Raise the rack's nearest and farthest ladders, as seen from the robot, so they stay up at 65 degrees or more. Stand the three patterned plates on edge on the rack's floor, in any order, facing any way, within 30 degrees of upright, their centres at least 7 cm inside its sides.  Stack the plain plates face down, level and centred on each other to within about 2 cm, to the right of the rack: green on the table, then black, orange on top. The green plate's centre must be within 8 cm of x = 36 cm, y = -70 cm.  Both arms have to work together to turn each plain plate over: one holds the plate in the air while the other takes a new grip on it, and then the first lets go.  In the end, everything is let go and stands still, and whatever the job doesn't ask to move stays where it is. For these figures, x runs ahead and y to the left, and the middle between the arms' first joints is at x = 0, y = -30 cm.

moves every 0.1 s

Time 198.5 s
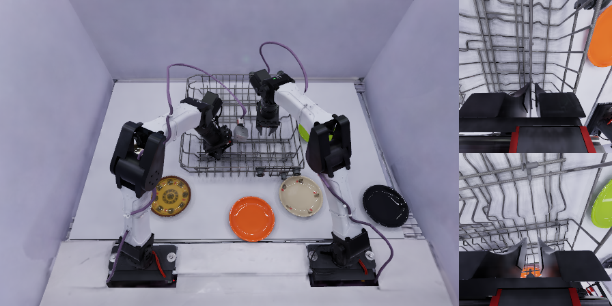C560 R534704387505598521600497491026 L492706360549586491509485402011

R500504499 L499502497497499500500
R500504499
R500504499
R500504499 L500501502
R500504500 L500501502
R500504500 L501501502
R500503500 L501501502
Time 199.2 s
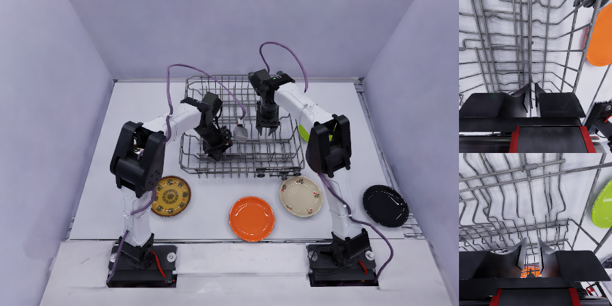C560 R534704387505598520600497491026 L491706359549586489509483402011

R500503500 L500501502
R500503500 L501500502
R500503500 L501499503
R500503500 L501499503
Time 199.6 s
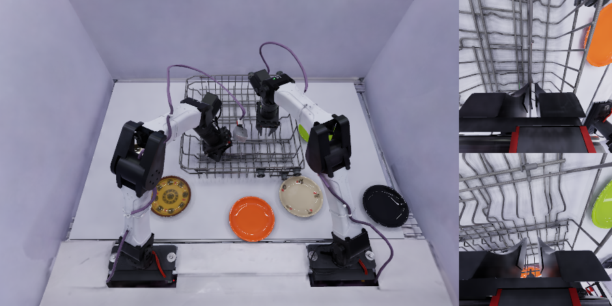C560 R534705386505598520600497491026 L491707359549586489510481402011

R500502500 L501499503
L501499503
L501499503
L501499503
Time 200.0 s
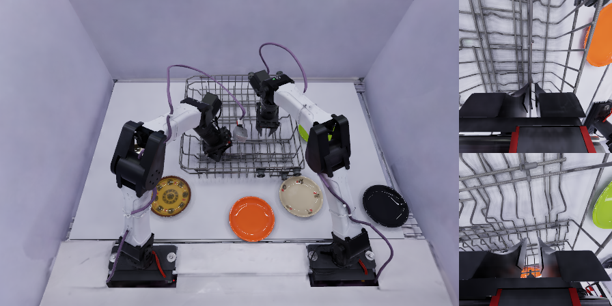C560 R534705386505598520600497491026 L491707359549586489510481402011

R501485498499500499500 L504495516507500498514
R501471495497500498500 L506492529513500496514
R510451500501509502500 L507487531513500496510
R521439502505519506500 L507482532514501496500
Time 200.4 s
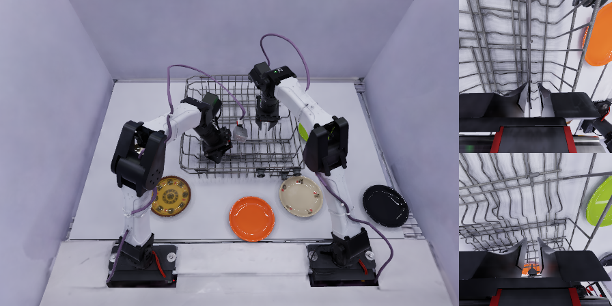C560 R533698389504598522600498491026 L491707358549586487510480402025

R536444505511532513500 L506476528512501497500
R545442514518542520500 L503473521509501498500
R553440520527548526500 L499470507502500500500
R549439529535550530500 L497468495497500502500
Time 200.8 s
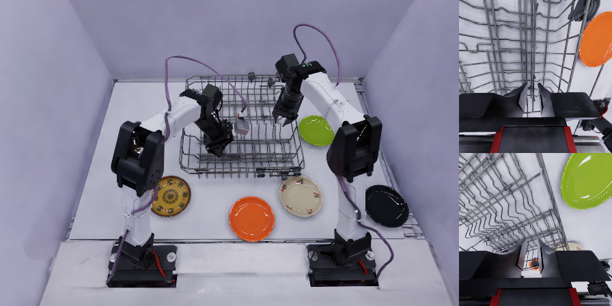C560 R548686387501595530589513456026 L492699361550586489510482402025

R546451524538549533500 L501457488494497508500
R546460519539547534500 L506449485493495513500
R550471509539543534500 L508451467493487526500
R554475505540541534500 L506461444492482539500
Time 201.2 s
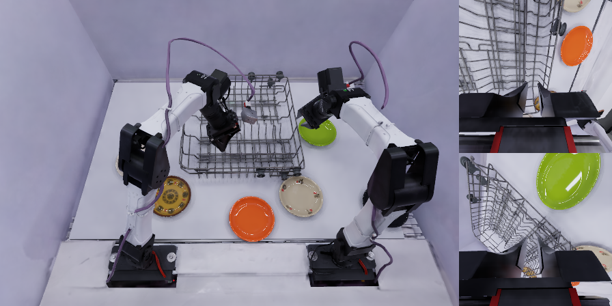C560 R566682384498584555554547430026 L496683355542589483518474405025

R556485498538535531500 L491481423496474550500
R556494494537529527500 L478491420504469556500
R552508492530519520500 L463501430520465556500
R547519490524511513500 L455500441535465554500
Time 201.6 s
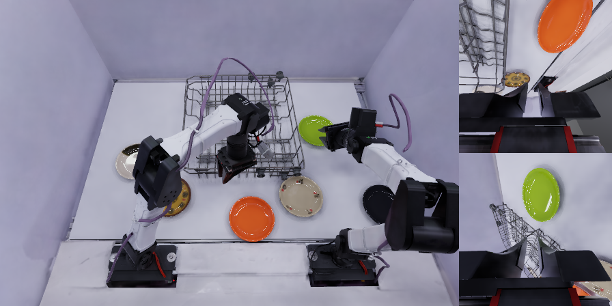C560 R585691375502570571519570431026 L494683324492598480547486413025

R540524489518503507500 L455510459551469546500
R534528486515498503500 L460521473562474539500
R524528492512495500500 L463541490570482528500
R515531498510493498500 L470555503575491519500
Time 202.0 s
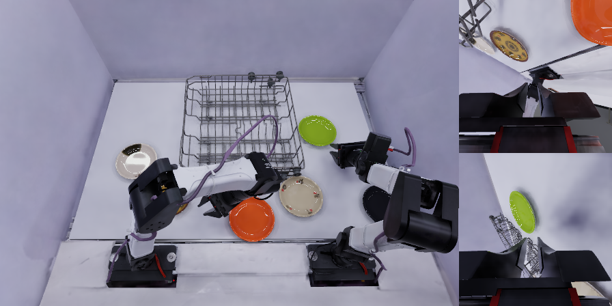C560 R596705369501567575512574434026 L478691305445582514552547428025

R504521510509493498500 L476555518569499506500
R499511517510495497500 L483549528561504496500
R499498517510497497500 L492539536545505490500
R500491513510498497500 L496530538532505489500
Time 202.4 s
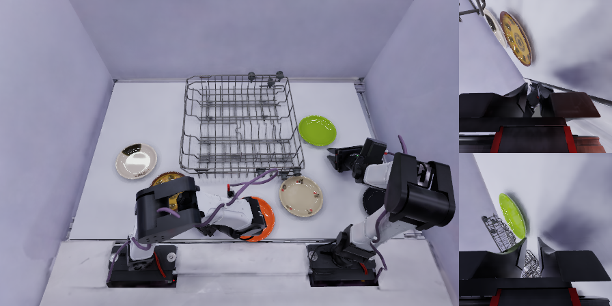C560 R597712370499566575514575435026 L467705305438562547544578456025

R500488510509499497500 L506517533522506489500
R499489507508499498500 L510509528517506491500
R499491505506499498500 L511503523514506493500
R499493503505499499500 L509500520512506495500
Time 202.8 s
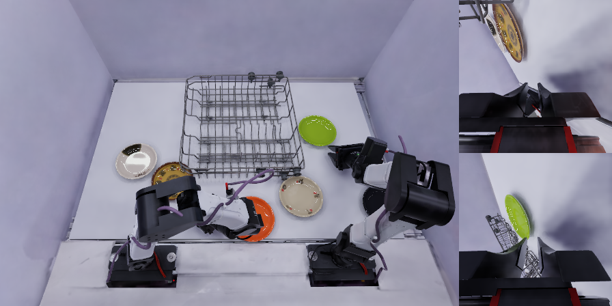C560 R597711372499562578515577439026 L467709308441562552549579462025

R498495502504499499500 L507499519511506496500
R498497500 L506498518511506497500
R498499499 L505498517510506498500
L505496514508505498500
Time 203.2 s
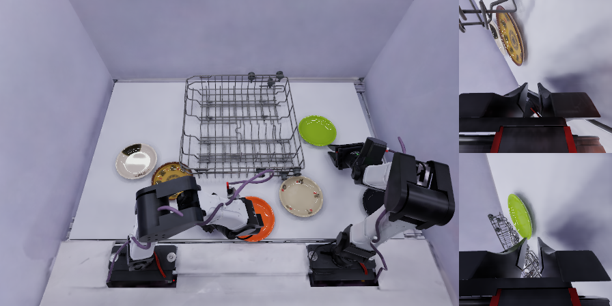C560 R597710373499560580516579441026 L468710310443561556549579464025

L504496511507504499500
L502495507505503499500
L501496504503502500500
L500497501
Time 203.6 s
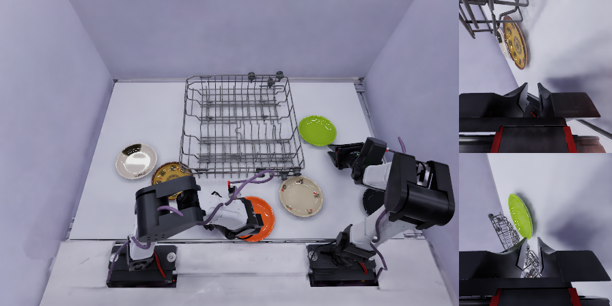C560 R597710373499560580516579441026 L469709313445558560549581466025

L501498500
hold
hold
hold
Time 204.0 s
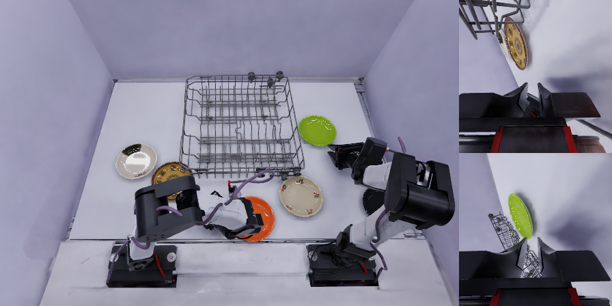C560 R597710373499560580516579441026 L469709313446558561549581467025

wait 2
L498495500498508499500
L496491502497518499500
L494488505498528500500
L497488508499536501500
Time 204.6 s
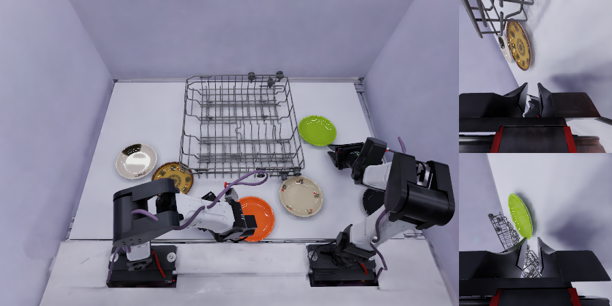C560 R597710373499560580516579441026 L465706313456560567546579459025

L499498515500533502500
L499506520501528503500
L501512522502519503500
L502515522502512503500
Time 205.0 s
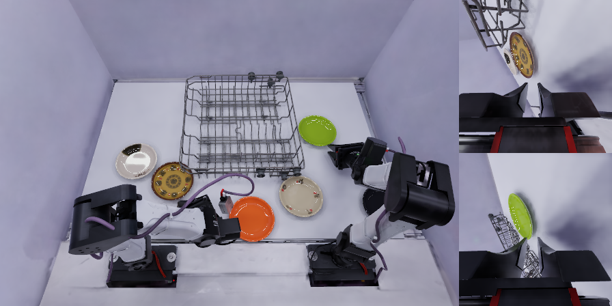C560 R597710373499560580516579441026 L462707316473561575534579449025

L506510517502508502500
L509506512502506501500
L509503508502505500500
L507502505502503501500
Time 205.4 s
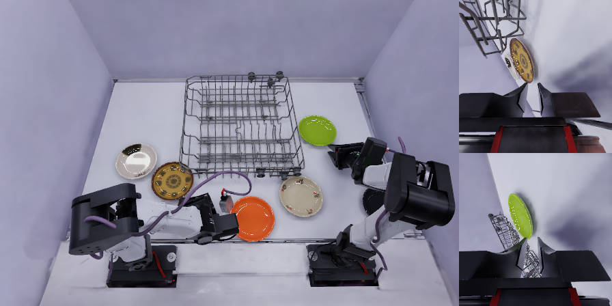C560 R597710373499560580516579441026 L462708319475560576532579448025

L504502504502502501500
L503502504
L502502503
L501502502
